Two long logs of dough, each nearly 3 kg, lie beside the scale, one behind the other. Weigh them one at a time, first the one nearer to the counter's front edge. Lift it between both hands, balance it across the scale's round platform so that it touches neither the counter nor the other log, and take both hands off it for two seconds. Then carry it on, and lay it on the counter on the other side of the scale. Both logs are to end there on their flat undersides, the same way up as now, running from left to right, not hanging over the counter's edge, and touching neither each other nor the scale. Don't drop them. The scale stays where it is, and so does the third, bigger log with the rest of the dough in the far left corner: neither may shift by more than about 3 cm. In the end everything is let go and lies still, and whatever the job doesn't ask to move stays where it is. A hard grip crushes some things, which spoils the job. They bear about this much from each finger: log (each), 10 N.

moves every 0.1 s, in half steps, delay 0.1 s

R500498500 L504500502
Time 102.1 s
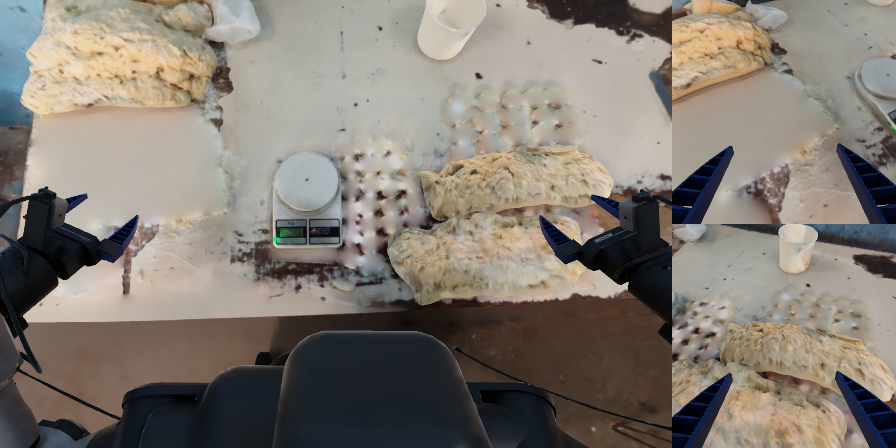C577 R607675296472561574593499536102e617648182 L399678299531561573592500461102e388668194

R502496500 L508500505
R506490499500496496500 L525502514498506504500e482466494
R510486497501492494500 L540504522497508506500e474454502
R527486494503490490493 L572516527493514507490
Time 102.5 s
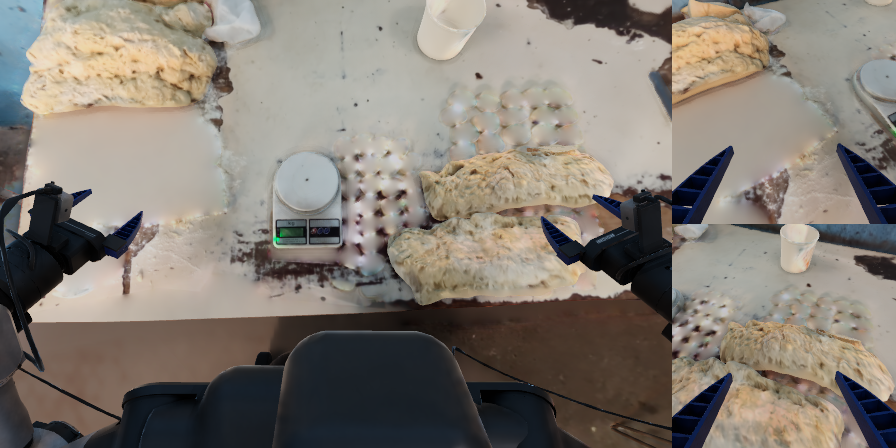C577 R608674295471562573592496540101e617647183 L406679303533563571591501458100e385663197

R539490492503488488493 L591522537493518509490
R547502490503486486482 L612524543493522513473
R551510489504482482485 L627528542491526513477
R551522487504482482475 L636530533491528515461
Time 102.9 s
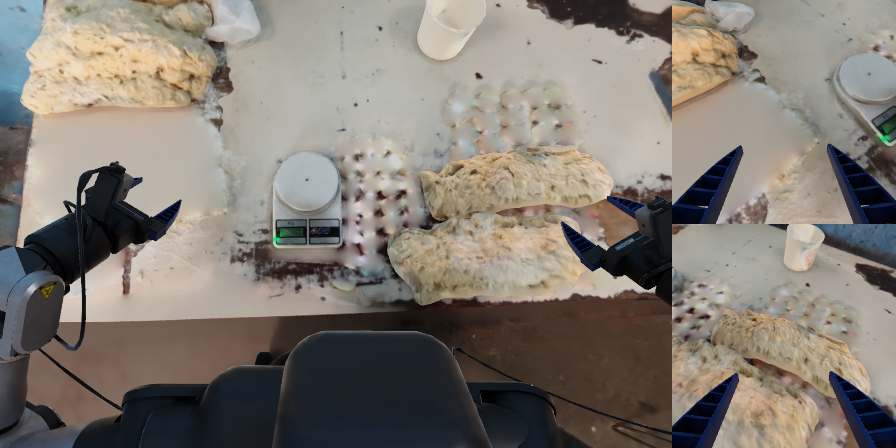C577 R616674293470563571585485550083e618647184 L426684310537569562584503446073e381656209

R551528489503482484481 L634530525493528515472
R547534488502482484474e507486507 L635532513493530515461
R545536490502482482482e507480507 L634532505493528515473
R545544486502482482480 L635530495493528515473
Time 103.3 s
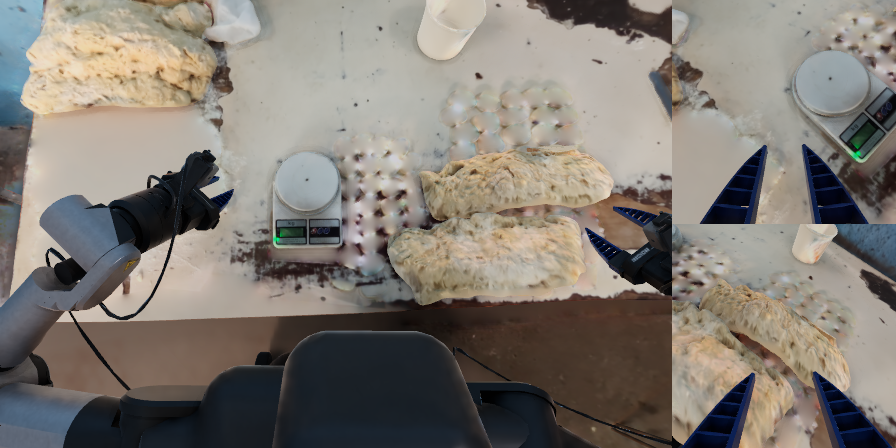C577 R626681291468566568574472561049e619647187 L453691313540577549572507431022e383651232

R541544488502482484487 L642528487493528515484
R537544491502482484491 L643528475493528513487
R537546493504480482500e507492515 L640528467495528512495e584510606
R533550491504480482500e507490513 L637534455493528513500e591498597
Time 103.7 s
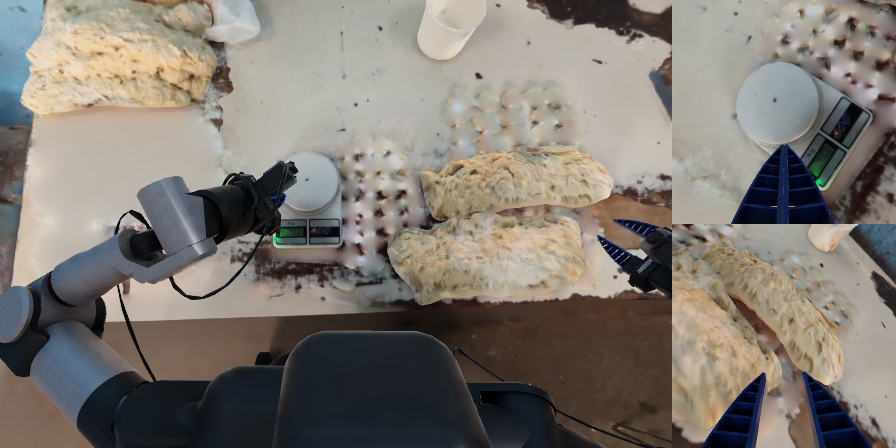C577 R635691289467569565557459572035e620647190 L485700306540585534554508416000e401658258

R533556489500482482500 L634536446493528515500
R527556492502482484500 L633536434493528513500
R520552496503482484500 L629536428493526513500
R515548495501486486500 L613534430493522511500e610488551
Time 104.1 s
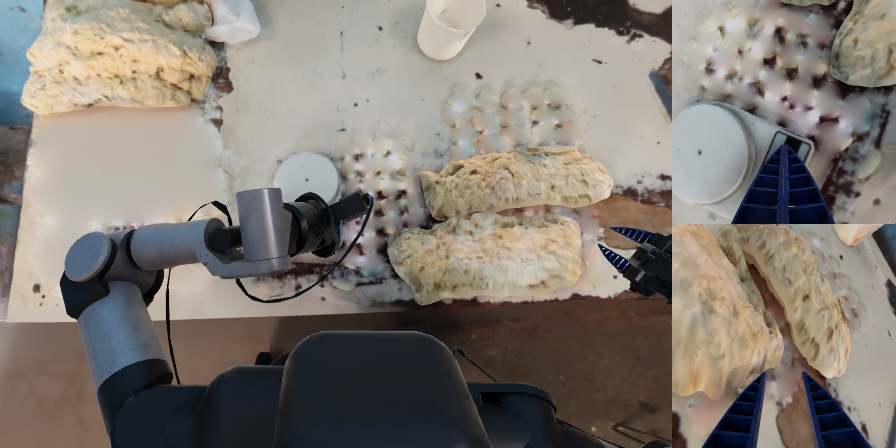C577 R640702287468572561540452578035e621648193 L512708292537590522537507407000e422659272

R512544497501488488500e503502508 L597530433495520510500e597478537
R508532501503490490500e503496506 L565526448497516510514
R506524497501494494500 L550522459495512506506
R502514496 L526512480e527474513
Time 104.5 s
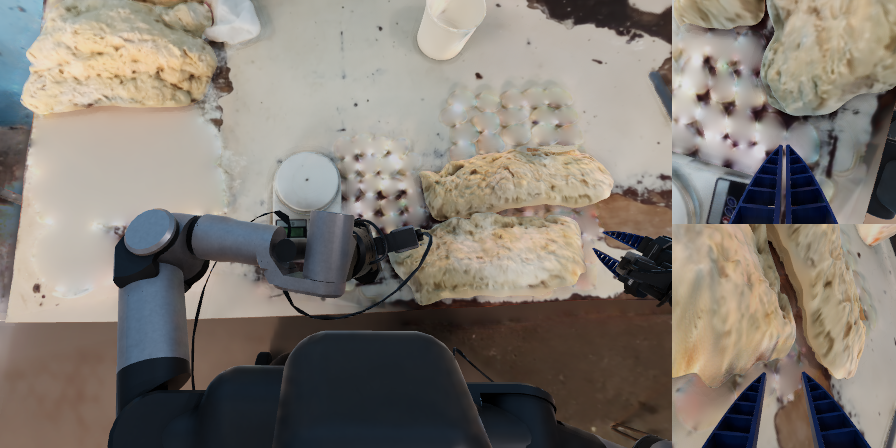C577 R642708286468573560532449579035e621648194 L525712282534593515528506404007e436657277

R502506500500498498500 L513504491e511460515
hold
hold
hold
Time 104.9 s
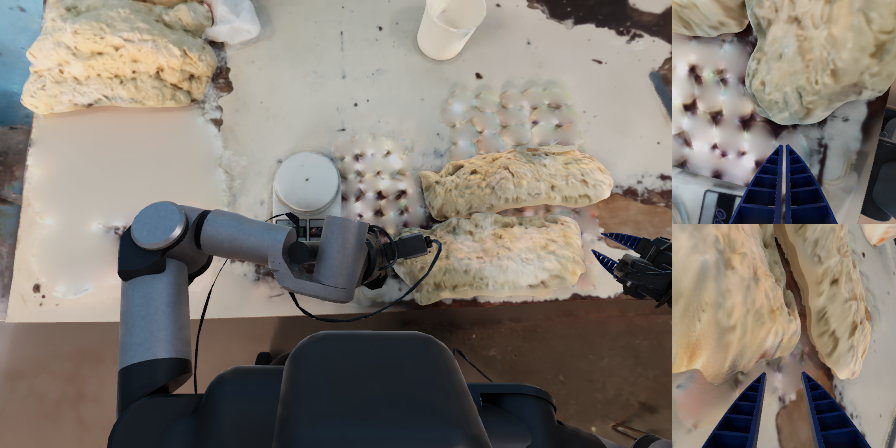C577 R642709286468573560531448580035e621649194 L526713281534593515527506404003e439654278

hold
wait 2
R500504500 L500504500
R498508500 L502508500
R496524500 L506518503e507478507
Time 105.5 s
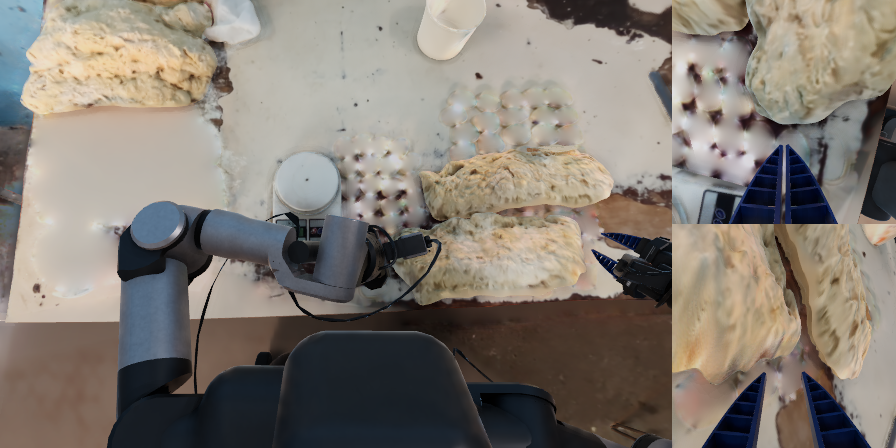C577 R642709286468573560531448580035e621650194 L526713281534593515527505404003e439653279

R494538499 L512528503e511474509
R490546499 L510534505
R486546499 L512536503
R482538498 L514532503
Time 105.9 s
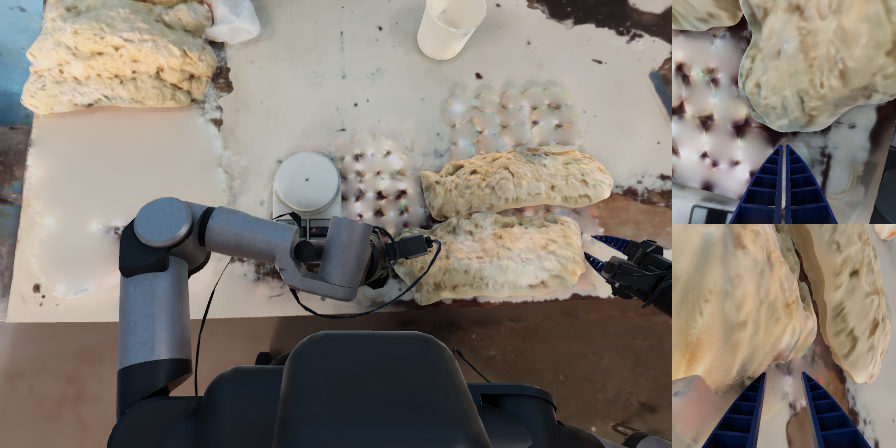C577 R641718286469574560531448580035e619653194 L529720282534593515527505404003e441651279

R478530500 L512528501e516492503
R478516500 L510520501e514484505
R480508498 L506512503
R488502497 L504510498
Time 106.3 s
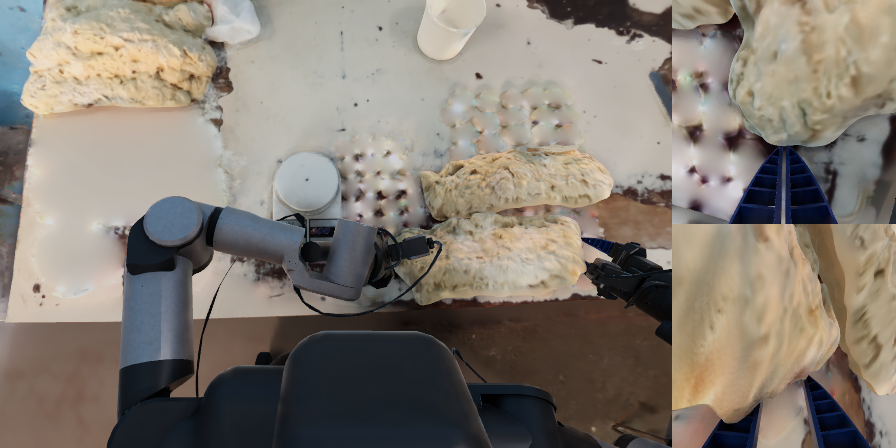C577 R638722286469574560531448579035e618655193 L530724282534593515527505404003e443651279

R490502497 L504510498
R492502497 L506510501
R494502497 L508510501e512494501
R490502497 L512504499e514490503
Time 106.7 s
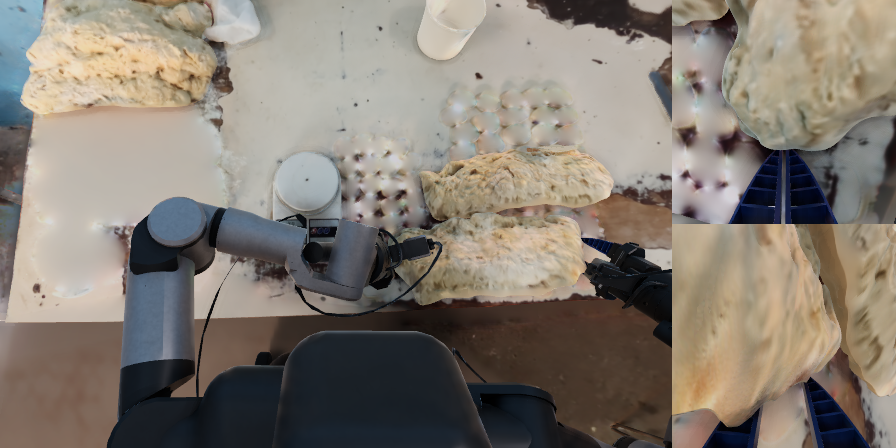C577 R637722286469573561531448579034e618655192 L531726282534593515528505404003e444651279

R486502497498498504500 L514498499502502500500
R478504496497496506500 L518494496500504496500
R472504495497494506500 L525490494501504492500
R472498499499494506500 L527486494501504492500
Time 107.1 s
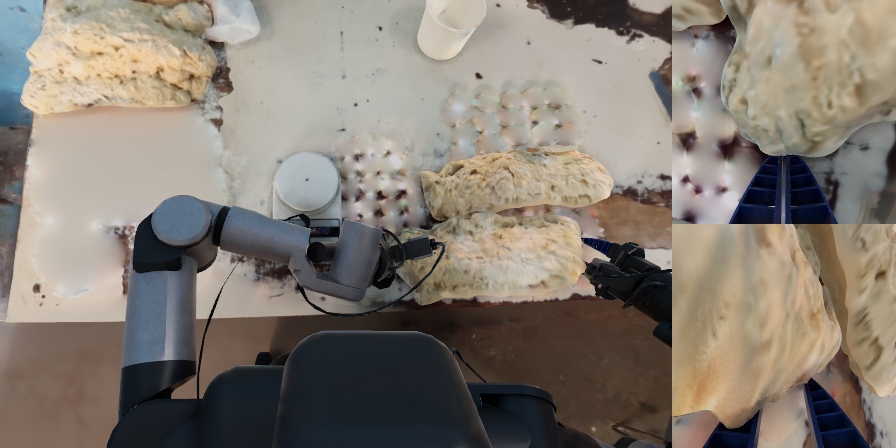C577 R637722286469573560531448579034e618655192 L532726282533593515527506404003e445650280

R474494504501496506500 L530482497501504490500
R475486506501496506500 L532476497501504490500
R477480508504496504500 L534470497501502488500
R477472508504494504500 L532460497503504488500
R477464510504494504500 L532452497503504488500
